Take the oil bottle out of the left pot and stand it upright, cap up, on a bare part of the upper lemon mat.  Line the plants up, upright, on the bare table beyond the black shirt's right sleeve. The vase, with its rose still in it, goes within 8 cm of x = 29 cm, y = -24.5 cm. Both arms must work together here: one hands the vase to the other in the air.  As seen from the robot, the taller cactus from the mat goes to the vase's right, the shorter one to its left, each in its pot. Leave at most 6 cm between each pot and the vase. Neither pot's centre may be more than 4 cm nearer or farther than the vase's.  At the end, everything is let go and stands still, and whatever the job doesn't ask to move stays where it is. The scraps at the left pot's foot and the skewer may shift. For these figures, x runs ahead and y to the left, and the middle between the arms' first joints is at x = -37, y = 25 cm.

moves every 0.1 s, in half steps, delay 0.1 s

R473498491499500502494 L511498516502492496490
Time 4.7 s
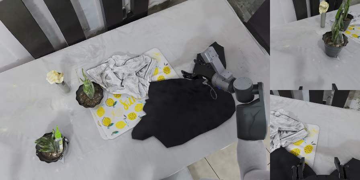C571 R560714354448560561576499566070e605705240 L390712218506559580600501491071e459659128

R448496480498500504494 L523494534501484492490
R408490465497500507487 L541490557504476486476
R387486458493500510490 L552488572505470483481
R371482451493498512483 L563484582508466482470
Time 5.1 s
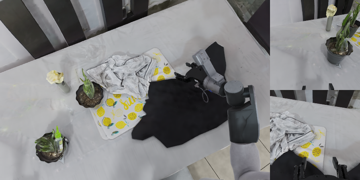C571 R545713348447560560576504564057e598706238 L395711228497558581599492510046e464662127

R370482453495498511488 L565482587508464482479
R367482449495498511483 L564482584508466482484e541554516
R367482449494500513488 L558480582507470483494e534562528
R365482448494500513483 L547484564506478487500
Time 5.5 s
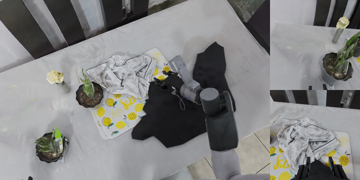C571 R521711339444559558577511563037e583707234 L406709243482557580591479535023e472671129

R366484447493498512489e434492480 L536482553506484492500
R366484447493498512489e467494501 L517490527504492495500
R372486449493498510494 L510492513
R376488449494498508500
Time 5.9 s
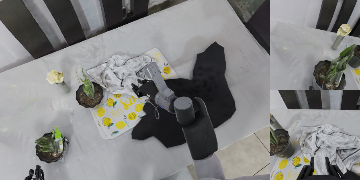C571 R495708330439557556576520562023e573706233 L411707249479556580588475541023e476678133

R379488452495498507500
R405488463498498506500
R430490474500498504500
R466494488
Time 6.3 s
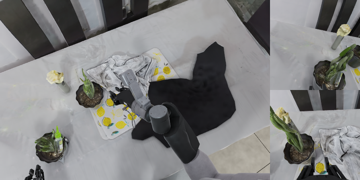C571 R476706322437555554575525561022e570706236 L411707249479556580588474541023e476678133

R487498494
hold
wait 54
R484514511 L495514515
R472526520 L490526533
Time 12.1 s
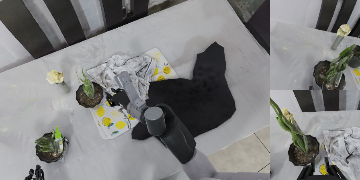C571 R474707323436555554575526561022e569705239 L410708250479555581587474541023e474679135

R458542532 L487542551
R450550540e499494563 L484548563
R456548536e505492565 L487544555
R472540536 L489534545
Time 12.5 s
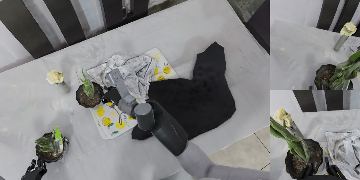C571 R465716329436555554574527561022e567704246 L407717260479555581587474541023e468684140

R476530526 L491528535
R478528521 L493526532
R488516512498498499478e508494532 L495514517499500502477
R497504503498498499478e511498524 L498504506499500502477
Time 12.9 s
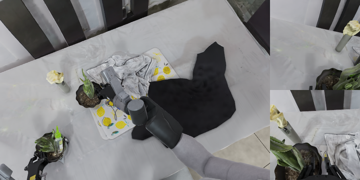C571 R460721332436556553574527562012e567703252 L406721266479555581587474541013e465686145

R504498506503500499488 L497500501499500502488
R503498503502502501494 L499500502500500500493
R503498503502502501494 L500500500500500500493
R503498503502500501494 L500500500500500500493
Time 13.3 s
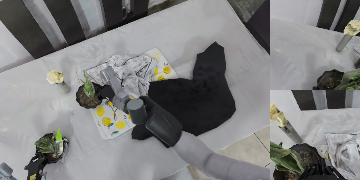C571 R460721332436556553574526562007e568703254 L406722266479555580587474541008e465687145

R501476503 L500478500
R501456503 L500456500
R497438503 L500438504
R491430501e495490531 L499432508
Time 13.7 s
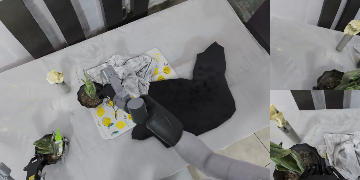C571 R462717333437557553575525562007e567702255 L406717265479557579587474542008e464687145

R491452501e503492529 L499454508
R494474504 L497474507
R497488503 L500486504
R496488500 L500486504
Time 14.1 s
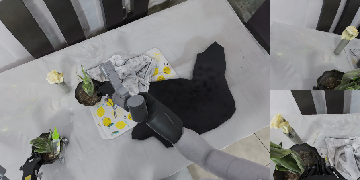C571 R461712333437556553575525562007e567702258 L406713265478557580587474542008e464687146

R496488500 L500488504
R496490500 L502488505
R496494498 L500490504
R498496499 L500492504
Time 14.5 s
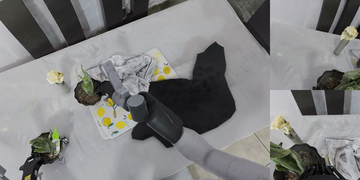C571 R461711333436555554574526562007e567701258 L406712266479556580587474541008e464687146

L499496502
hold
hold
hold
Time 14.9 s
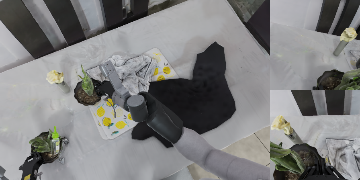C571 R461711333436555554574526562007e567701258 L406712266479556580587474541008e463687147

hold
R510478507500504500494 L515494520500506500493
R520454515500506500494 L531488539500510500493
R543430532500512500494 L551482563500514500493
R563418545500516500494e498490525 L562478574500516500493
R588438558500520500494e521496527 L570474585500518500493
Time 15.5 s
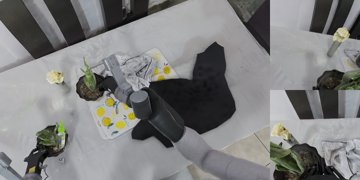C571 R468699337440556557579527556007e566701258 L414709276485556581590474534008e458689152

R606464567503522499494 L568472586502518501493e450506555
R620492569501526498494 L569474587502520501493e446500555
R618504564501526498494 L567480583499520502493
R621510563499526497494e556508511 L567486583500518500493
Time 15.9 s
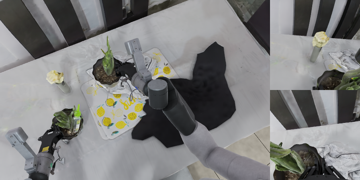C571 R489693350450555567586527543007e571701261 L428704293496556583594475522008e450691164

R623510564499526497494e559504519 L566486585502518501493
R623506568502526496494 L568490584500518500493e462496577
R622506566501526498494 L566492585500518500493e461490579
R623506564499526497494 L566492585499518502493
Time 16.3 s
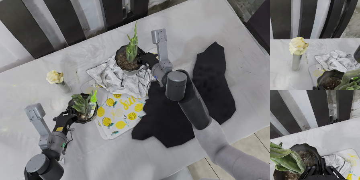C571 R512694363462555574592527527007e581702264 L442702309507556583596474509008e445692179

R625506565499526497494e552494520 L566492585499518502493
R623506564499526497494e555490524 L570492585500518500493
R626504567502526496494 L567492583500518500493e487484586
R626502567501528498494 L554494567500514500493e484480567
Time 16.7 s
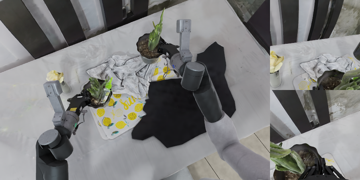C571 R535694375475555580596527511007e588701267 L455702325517556581597474498008e442691194

R624502566499526497494 L539494552502510501493
R624502566499526497494 L520498528
R624500566501526498494 L509500510
R625500565501528498494 Le486486503
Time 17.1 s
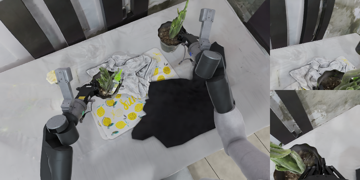C571 R557695388489555583596527494007e593698271 L460701332521555581596474493008e440688202

R626500565499528497494 Le482484501
R625504565499526497494 L497502503
R625508565501526498494 L497500503
R625518565501528498494
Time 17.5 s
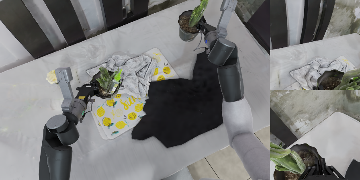C571 R580696400504555583594527477007e597694277 L460701332520556581596475493008e439687202

R624524566499528497494
R620532565499528497494 Le481484498
R618534564499528497494 Le481482498
R609548560498524499494 L496502498
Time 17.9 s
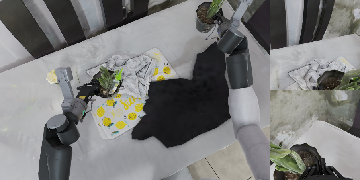C571 R602703413520555581588526460007e600688283 L460700332520556581596475493008e438686202

R603558555498522499494
R573570534499516497494e491476527
R542576514499508497494e489490510
R514566502
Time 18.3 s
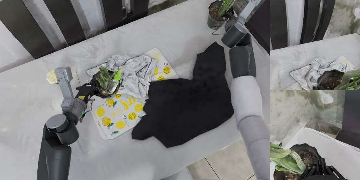C571 R615715421528555579583527452007e600683289 L460701332520556581596474493008e437685202

R512548498 Le487486499
R511518500 Le487486501
R507504499
R509498499
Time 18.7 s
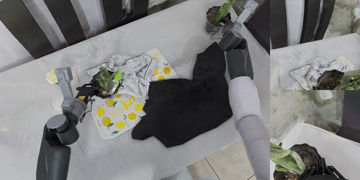C571 R615722421528556578583526451007e599683289 L460701332520556581597475493008e435684201

R509498499
R509498499
R509498499
R509498499
R507498499
hold
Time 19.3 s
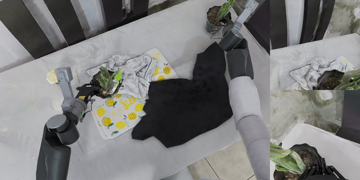C571 R616721421529555578583526451007e599683289 L460701332520556581596475493008e435684201

hold
hold
R500502500498500499516
R500502500500500500516
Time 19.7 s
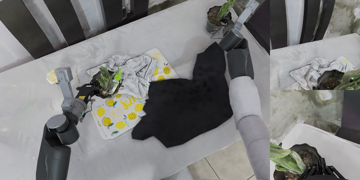C571 R616721421529555578583526451009e599683289 L460701332520556581596474493008e435683201

R500502500500500500513
R497510497
R497510497
R497510497
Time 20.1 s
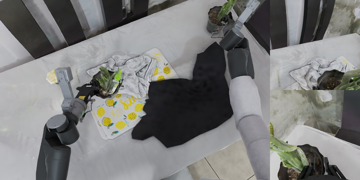C571 R617720422529555579583526451021e599683289 L460701332520556581596474493008e435683201

R499508497
R491488481
R485468463
R468454447501494503500
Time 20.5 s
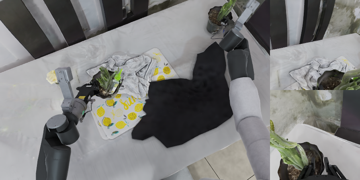C571 R615717418529555578583526451021e600686285 L460701332520556581596474493008e435683201

R458454436503492503500
R432460425508484508500
R409470417510474513500
R405476413510472513500
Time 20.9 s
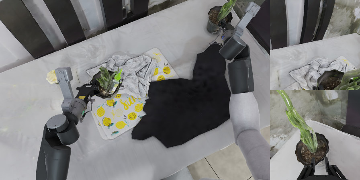C571 R602709404516554583587533462021e601695273 L460701332520556581596474493008e435683201

R405474413510472513500e488544416
R402474414509472515500e482538420
R402474414508474517500
R401474416508472517500
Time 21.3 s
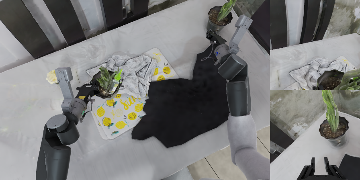C571 R581703387494548587588544482021e600703258 L460701332520556581596474493008e435683201

R401474416508470517500
R400478418505468518500
R395480420503464519500
R394480424498462519500e491506466
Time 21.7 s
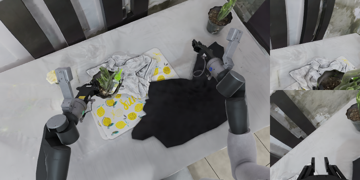C571 R560697371467542585583556505021e600706247 L460701332520556581596474493008e435683201

R394480428498460521500e492504477
R395478435496458524500
R401484438495458522500
R401484442493460521500
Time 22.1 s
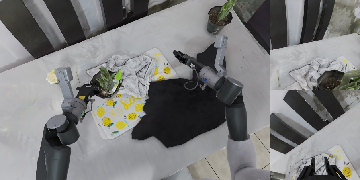C571 R538693357437536569568569526021e600706244 L460701332520556581596474493008e435683201

R401484442493458521500e525492522
R400480444494458524500e536488533
R406486446494460519500
R406486446494460519500
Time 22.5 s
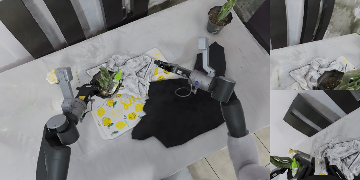C571 R517690345414526544545580539021e603705248 L460701332520556581596474493008e435683201

R407482447496460520500e514486548
R430488461495470515500e523482547
R450496474499478508500
R474496489500490504500
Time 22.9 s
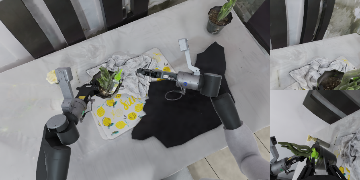C571 R502687335404516522525586545021e605703255 L460701332520556581596474493008e435683201

R492498499
hold
Re508496506
Re508496506
